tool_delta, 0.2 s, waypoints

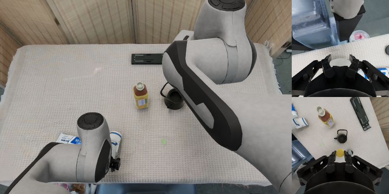R 151 584 306, 0 100 0, 54 0 84, 28. L -180 790 29, -7 94 -32, -97 0 22, 65. Camera 855, -1 92 39, 100 2 0

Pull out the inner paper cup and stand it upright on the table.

R500500500500500500472 L501499500500500500499
